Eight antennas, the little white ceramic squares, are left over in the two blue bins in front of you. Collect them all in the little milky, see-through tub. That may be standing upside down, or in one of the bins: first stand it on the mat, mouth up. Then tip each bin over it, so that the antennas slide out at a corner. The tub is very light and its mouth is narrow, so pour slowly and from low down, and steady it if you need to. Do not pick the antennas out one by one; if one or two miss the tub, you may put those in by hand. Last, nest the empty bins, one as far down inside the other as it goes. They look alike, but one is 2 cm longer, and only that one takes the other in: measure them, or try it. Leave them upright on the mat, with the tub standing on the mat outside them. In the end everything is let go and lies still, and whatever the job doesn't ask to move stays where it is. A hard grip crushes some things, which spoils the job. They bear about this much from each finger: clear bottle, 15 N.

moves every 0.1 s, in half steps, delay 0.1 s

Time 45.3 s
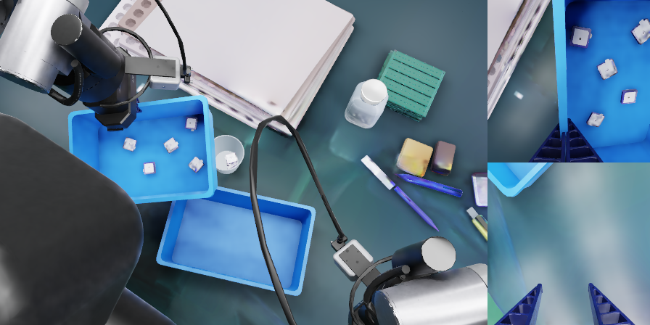C571 R549696257494600507579500561047e556590200 L456679336523597512502512401003e381617345

L549480499515530484498
L549478499514530482498
L552478499514530479498
L547478500513528478498
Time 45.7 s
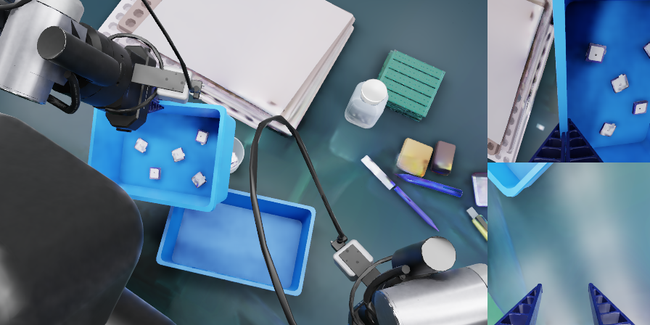C571 R549696257494600507579500561047e556590200 L468673336540590516479526406003e381617345

L546478498510528477498
L547478500511526474498
L548480501510524473498
L547482500508524474498
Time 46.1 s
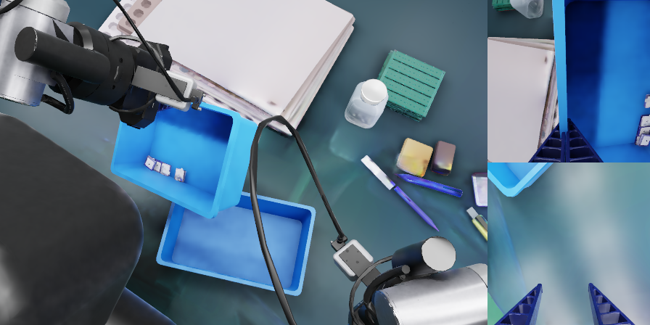C571 R549696257494600507579500561047e556590200 L478669335559580512466538414003e377618344

L547482503507524472498
L546484505506522471498
L546486505506518471498
L548490504505518469498
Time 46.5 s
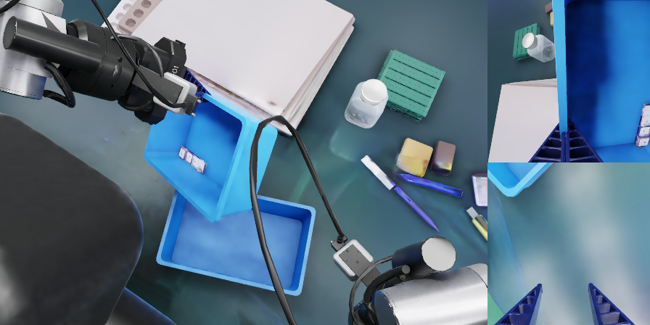C571 R549696257494600507579500561047e556590200 L488665335576565504461550423003e372621341

L550492503503518468498
L546498505501516467498
L542500503500512470498
L528504504498506481498
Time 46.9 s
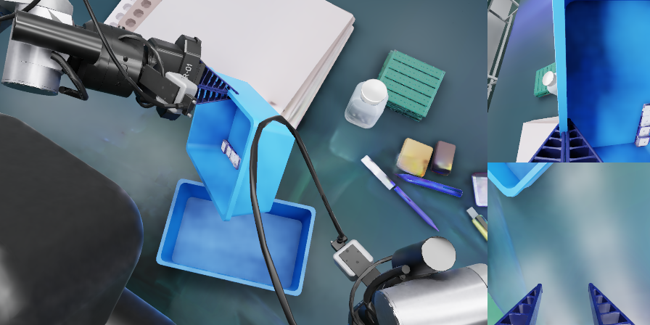C571 R549696257494600507579500561047e556590200 L497662335588548496464561429003e370626339

L522504503498506484498
L524502502498506484498
L521504502499504486498
L518502501499504488498
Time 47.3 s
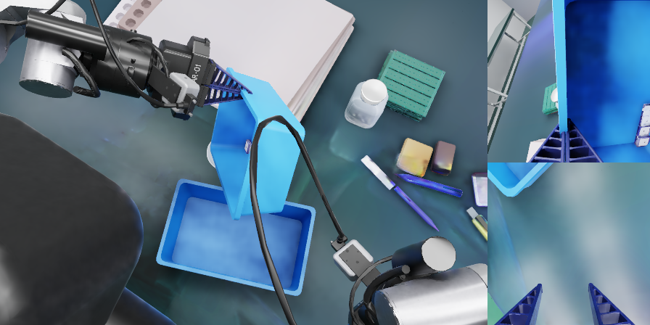C571 R549696257494600507579500561047e556590200 L503663335593535491468565431003e371629339

L511502502498502491498
L512500503500500493498e504508499
L513500500498502491498
L513502500500502490498
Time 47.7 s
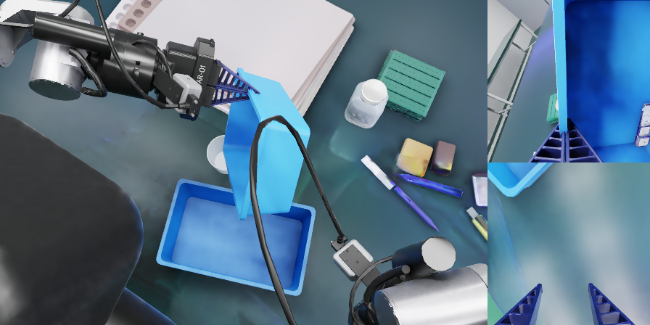C571 R549696257494600507579500561047e556590200 L505663335595530489471566431003e373630339

L512502503501502492498
L508500501501502494498
L504500505
L501500504
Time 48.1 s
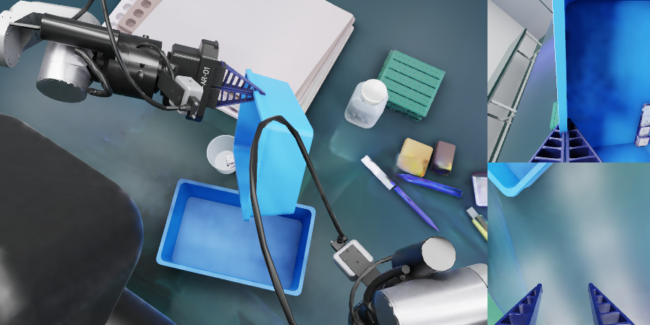C571 R549696257494600507579500561047e556590200 L507663335596526487473568432003e374629340

hold
hold
hold
hold
hold
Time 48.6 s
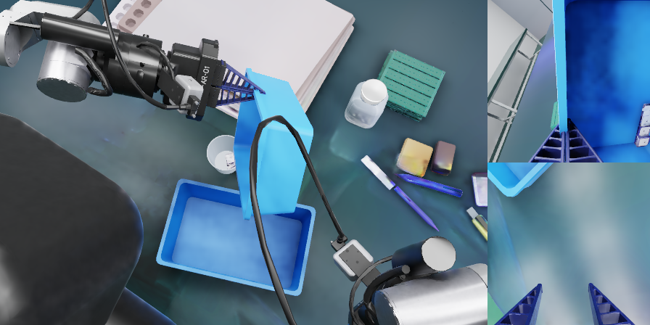C571 R549696257494600507579500561047e556590200 L507663335596526487473568432003e374629340

hold
L490504500498500494498
L483508500499500488498
L472518503500498487498e484486499
L468516501499500486498e484496495
L466520501498500484498
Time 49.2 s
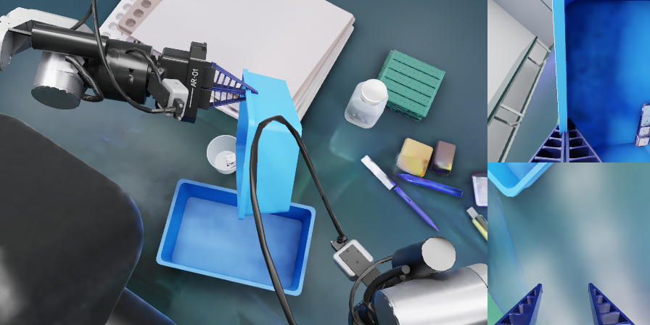C571 R549696257494600507579500561047e556590200 L503663335598516488480570431003e373626340

L467520502498500484498
L468520501498500487498
L472518503499500486498
L478516501499498488498
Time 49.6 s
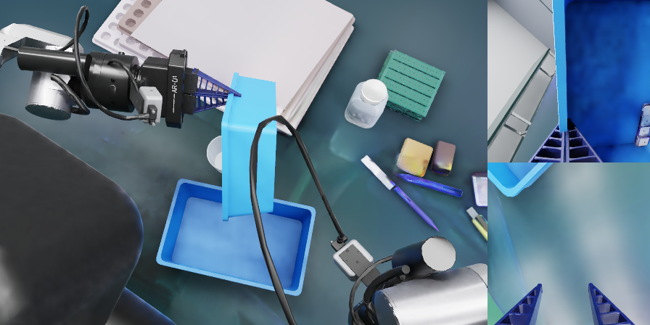C571 R549696257494600507579500561047e556590200 L497666336599504487488571431003e370627339

L483514500498498491498
L484506499498500491498
L484506499500500493498
L486506498500500493498
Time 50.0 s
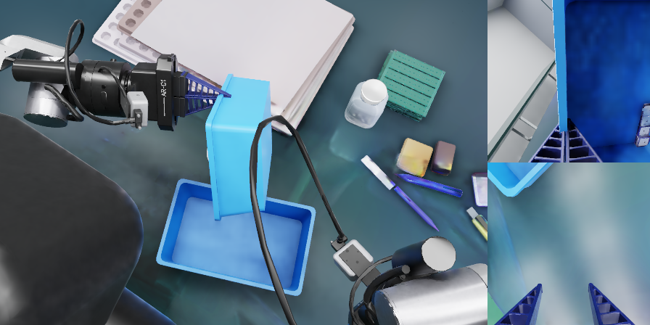C571 R549696257494600507579500561047e556590200 L493668336599496488494572431003e369630337

L488506497500502493498
L489506498498502494498
L487506500498500494498
L486504498498500491498
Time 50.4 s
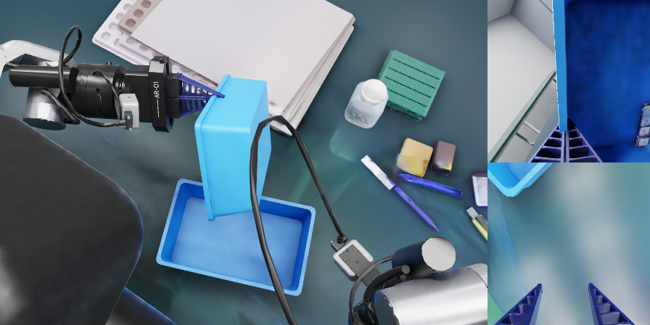C571 R549696257494600507579500561047e556590200 L491668336599490488498572430003e369632336

L486506498500500493498
L487508500498500494498
L486506498500500493498
L488508497500500493498
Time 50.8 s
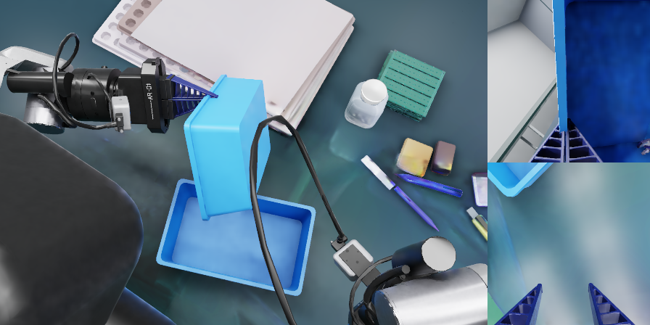C571 R549696257494600507579500561047e556590200 L488669336598485488502572430003e369634335

L489508498500500493498
L487508500498500494498
L486508498498500494498
L488508497500500493498
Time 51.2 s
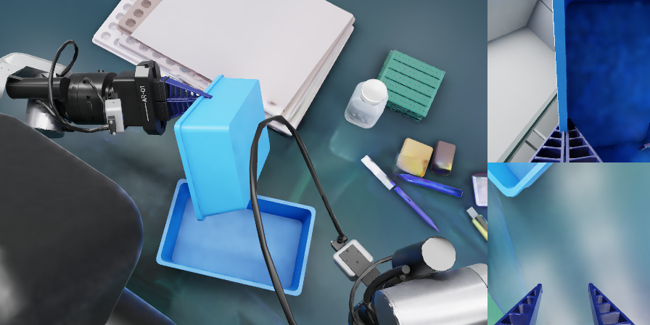C571 R549696257494600507579500561047e556590200 L485669337597479488507571430003e369637334

L488508497498500491498
L486508498500500493498
L486510498498500494498
L487508500498500494498
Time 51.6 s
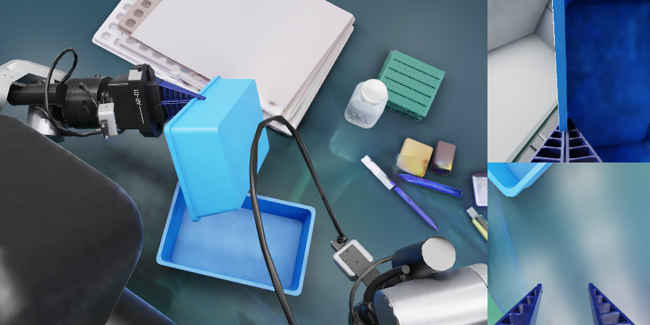C571 R549696257494600507579500561047e556590200 L483670337596473488511570430003e370640333

L489508498500502493498
L489508498500502493498
L489510498498500494498
L493504498
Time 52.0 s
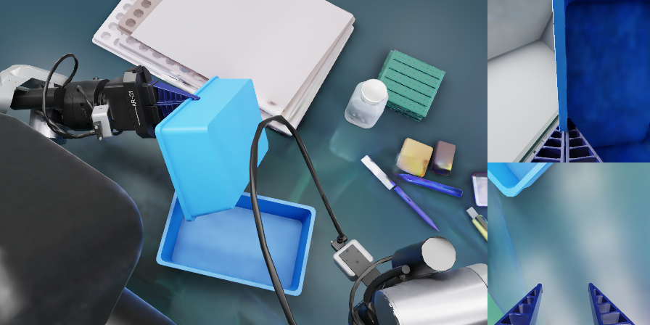C571 R549696257494600507579500561047e556590200 L481671337594469488514570430003e371642332

L498500497
L509488496500500507498
L518478497500500513498
L532462496500502517498
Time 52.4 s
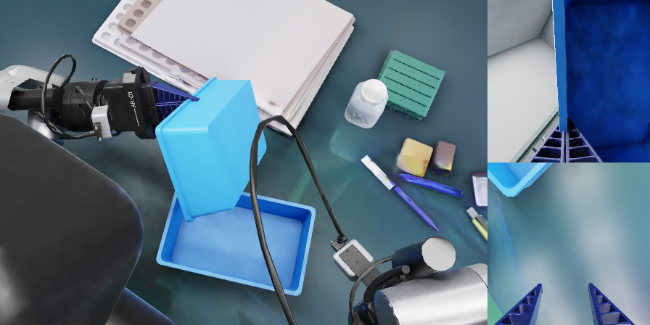C571 R549696257494600507579500561047e556590200 L481670337596473488511570429003e370639333

L544460492501502524498
L558462491501502532498
L566470488502502536498
L570474487504502539498e510466517
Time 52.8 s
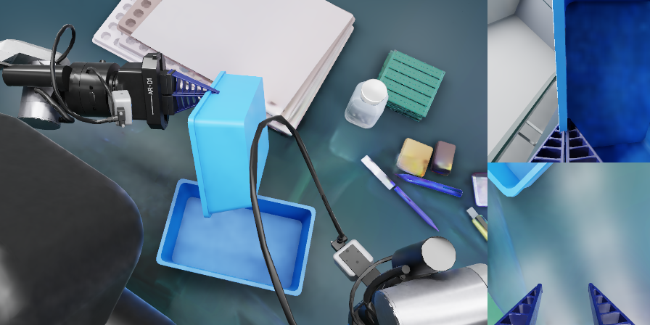C571 R549696257494600507579500561047e556590200 L491665337599493489497571430003e368630337

L573478488503502540498
L563478491502502533498
L552480489502504526498
L528488494501502514498
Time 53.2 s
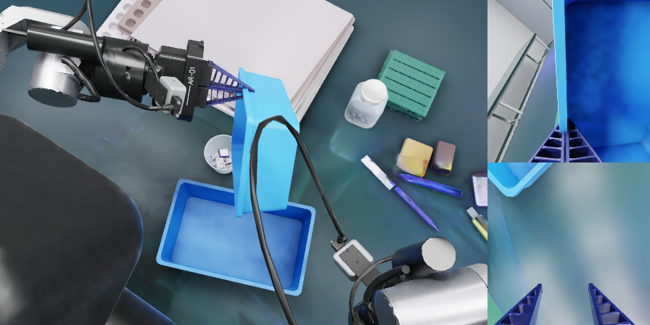C571 R549696257494600507579500561047e556590200 L505663336596524488474568431003e372626340

L509490496
L499500496
L499502496
L502500496
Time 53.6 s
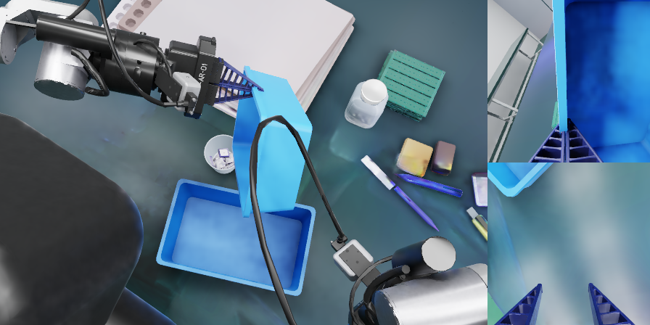C571 R549696257494600507579500561047e556590200 L506662336596525488474568431003e374627340

L502500496
hold
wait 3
L498500494497496510498
L496500488496494518498
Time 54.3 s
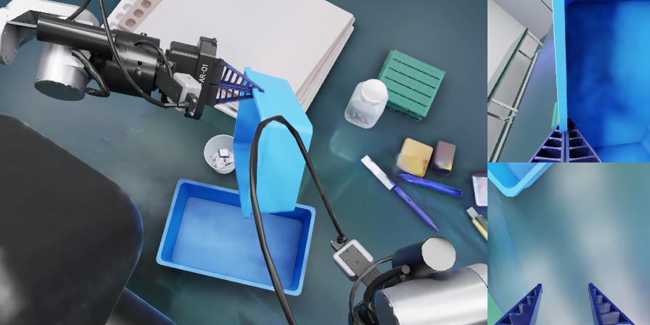C571 R549696257494600507579500561047e556590200 L506663335595529489472566431003e375629340

L496494481494492522498
L497496480492490526498
L498494474493488530498
L497492472493488535498
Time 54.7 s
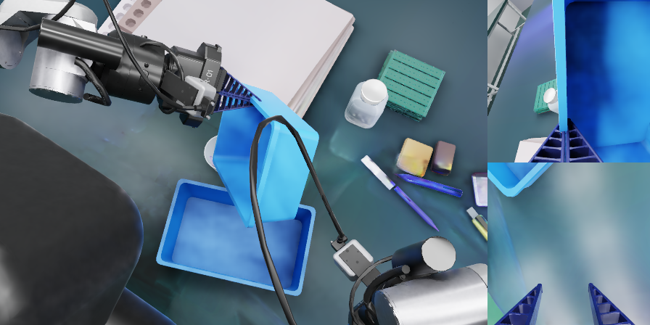C571 R549696257494600507579500561047e556590200 L505664331588548494465554424003e379632340

L497492470493488535498
L499498471492488536498
L497510470492490536498
L496516475492488536498
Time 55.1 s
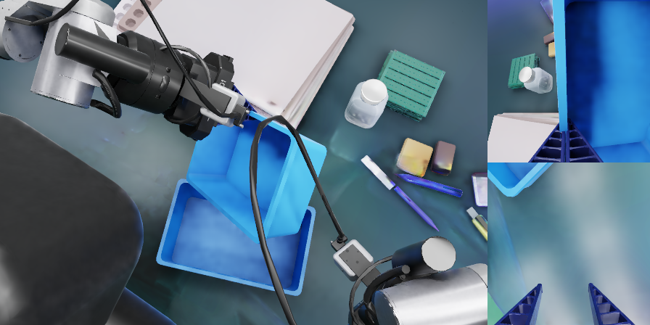C571 R549696257494600507579500561047e556590200 L504664325572569497460539417003e394628344

L495524476490486537498
L495528476493486538498
L493538478491486539498e586496488
L495544476491486539498e582500483
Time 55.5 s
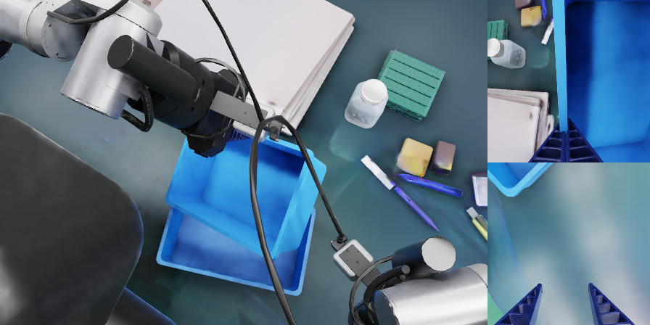C571 R549696257494600507579500561047e556590200 L502669320554584498460524411003e409624345

L495550476490486537498
L493554478491486539498
L490562477490484540498
L490564477490486540498
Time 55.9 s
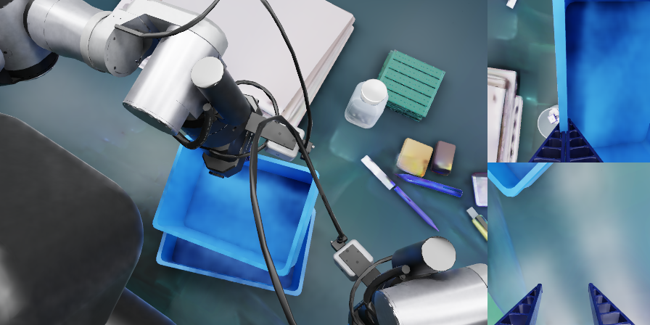C571 R549696257494600507579500561047e556590200 L501680314529596496465506406003e425625340

L490564480491486539498
L491562482493486535498e558490467
L492550486493488528498e545484474
L495538496497492522498
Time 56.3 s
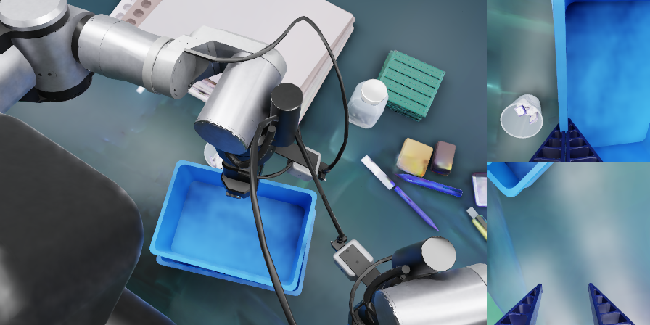C571 R549696257494600507579500561047e556590200 L499693308504599490474492404003e438625333

L497520500498496511498
L498506501
L498500504
hold
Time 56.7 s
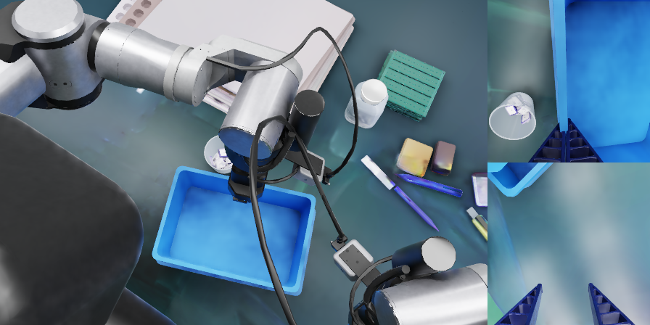C571 R549696257494600507579500561047e556590200 L499696308497599489478489403003e442625331

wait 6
L499504498
L499510498
L500512497
L500514497e501488502
L500514497e502486503
L499512506
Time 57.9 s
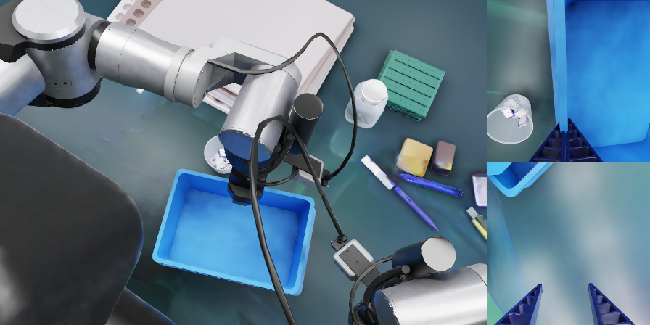C571 R549696257494600507579500561047e556590200 L499699307497599489477488403003e442624331

L500508500
L502508499
L502512499
L499514498
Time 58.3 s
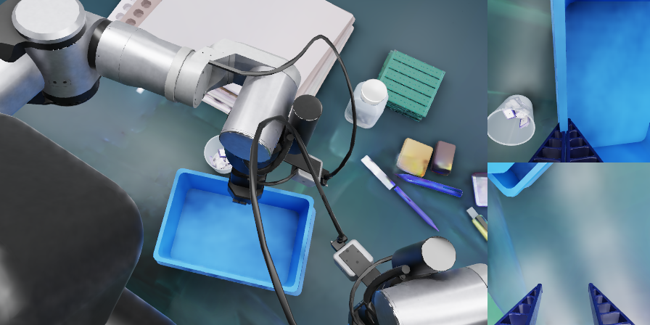C571 R549696257494600507579500561047e556590200 L499700308497599489478489403003e442623331

L499510498e501494502
L500510497e503492500
L501510502
L500512500
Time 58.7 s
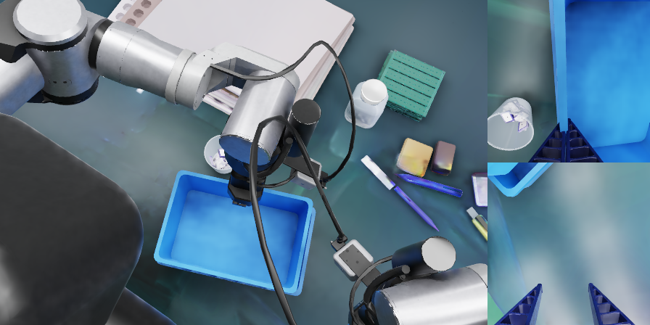C571 R549696257494600507579500561047e556590200 L499702307497599489478489403003e442623331

L502508499
L500510497
L500512497
L500516497
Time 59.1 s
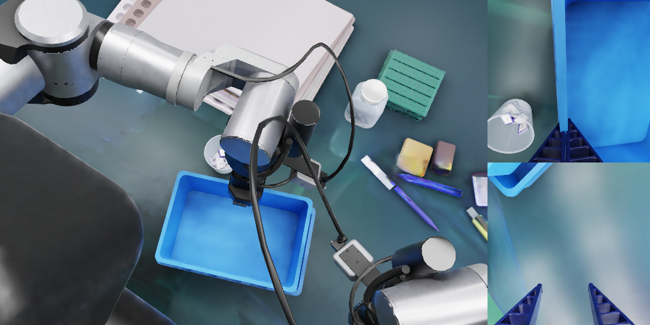C571 R549696257494600507579500561047e556590200 L499704307497599489478489403003e442624331

L502510499
L500510500
L502512499
L500514497
